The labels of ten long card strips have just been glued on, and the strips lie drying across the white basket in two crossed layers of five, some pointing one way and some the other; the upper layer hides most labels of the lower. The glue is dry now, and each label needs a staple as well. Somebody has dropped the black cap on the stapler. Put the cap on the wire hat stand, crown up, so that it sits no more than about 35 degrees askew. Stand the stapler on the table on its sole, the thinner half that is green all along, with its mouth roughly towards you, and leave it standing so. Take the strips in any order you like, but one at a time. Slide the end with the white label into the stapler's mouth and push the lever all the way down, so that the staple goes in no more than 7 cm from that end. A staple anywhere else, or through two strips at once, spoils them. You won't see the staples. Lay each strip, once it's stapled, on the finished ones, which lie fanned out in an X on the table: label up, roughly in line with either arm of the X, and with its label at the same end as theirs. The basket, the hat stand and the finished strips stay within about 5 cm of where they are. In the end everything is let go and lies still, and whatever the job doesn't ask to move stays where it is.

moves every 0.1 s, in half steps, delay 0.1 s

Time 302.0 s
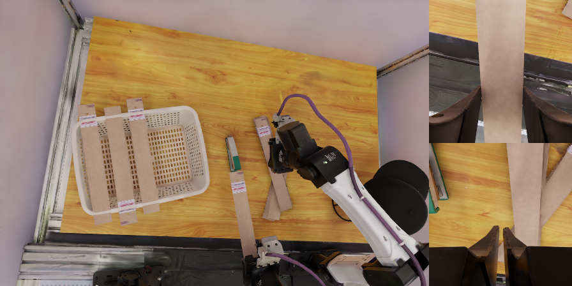C577 R582687261495598521599502514005 L566685190491587549599501515043

R443496477508498498500 L532542462
R439500478508498500500 L524540471
R445502485508500498500 L517530481
R447502489508500498500 L513528487
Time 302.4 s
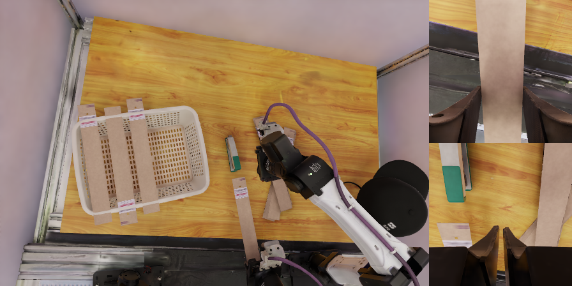C577 R573687256493597522598502519005 L570692186492587549599500516043

R449504491506498498500 L509530485
R453502493506498498500 L505530486
R464498498506500500500 L499528490
R470498500506502500500 L496528492500498506490
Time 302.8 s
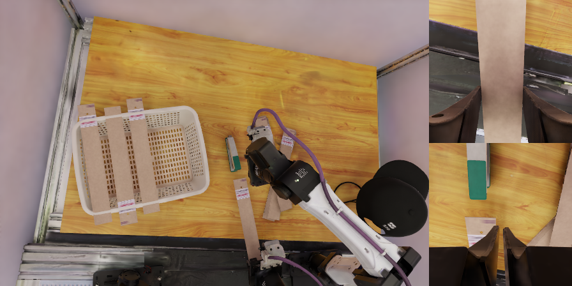C577 R566688253493597522598502521005 L572695185493587549599498517043

R474498502506502498500 L490528495500498508490
R476498501506502498500 L486532497501498510490
R476498501506500498500 L480534499503498510490
R478498497506500498500 L478536499503498512490
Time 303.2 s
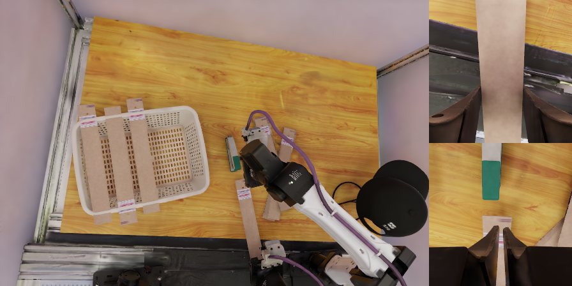C577 R563688253492597523598503522005 L574697185495588548599497517043

R480498499506500498500 L478534499503498512490
R484496501506502498500 L482526499503498510490
R488496505506502498500 L480522499503498510490
R494496506506502498500 L478518499503498512490
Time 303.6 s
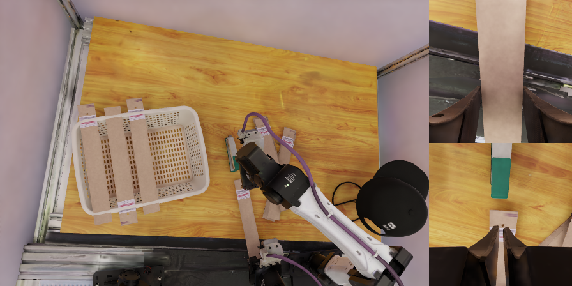C577 R561688252492597523597503523005 L574699185495588548599497517043

R494496508506502498500 L478516499503498512490
R494498506506502498500 L478516499503498512490
R494498506506502498500 L478516499503498512490
R496498506 L478514501503498512490
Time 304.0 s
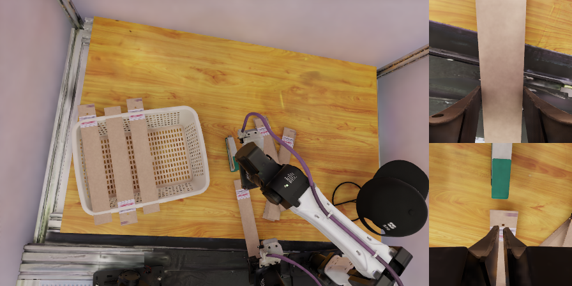C577 R561688252492597523597502522005 L574700185495588548599497517043

R496498504 L480508501503498510490
R498498504 L484502501502500508490
L490498501
L494498500
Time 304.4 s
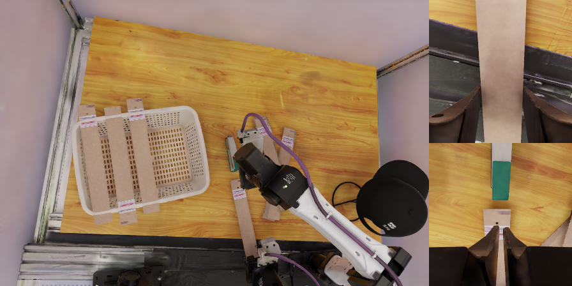C577 R560688252494597525598501522005 L572702185490587548598501518043

hold
hold
hold
hold
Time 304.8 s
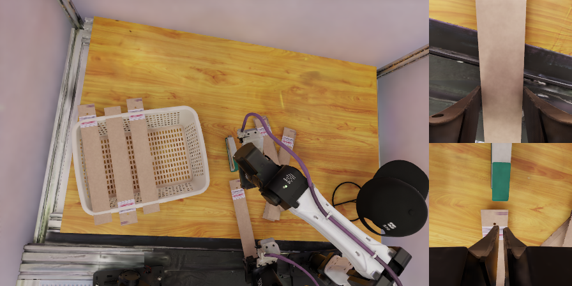C577 R560688253493596526598501522005 L571702185489587548598502518043

hold
hold
hold
hold
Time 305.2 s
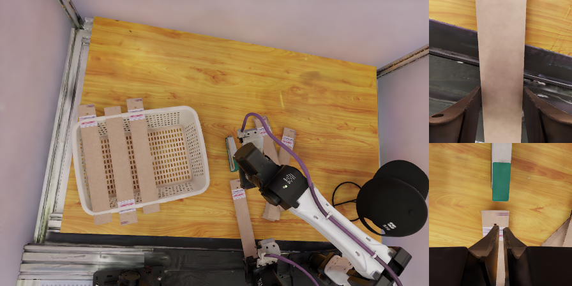C577 R560688253493596526598501522005 L571701185490587549598502518043

L508502498498500498490
L512506493
L515508491494500498490
L515508491494500498490
L517504491494500496490
L517498491494500494490
L519494491494500492490
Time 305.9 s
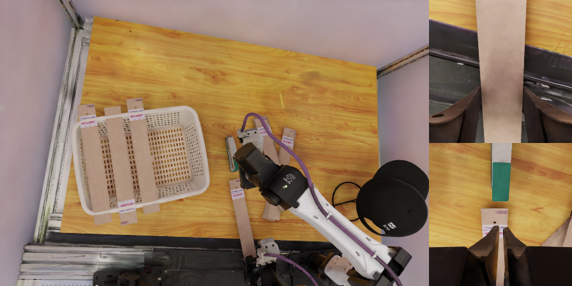C577 R560688253493596526598501522005 L570703185488586549598504517043

L519494491494500492490
L519494491494500492490
L520494493494500494490
L518494493496500494490
L514496495
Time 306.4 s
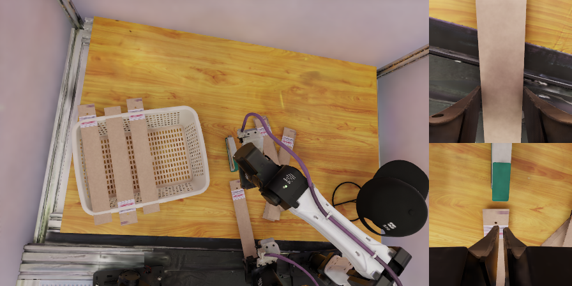C577 R560688253493596526598501522005 L572702184490587547598502518043

L504502498
hold
hold
hold
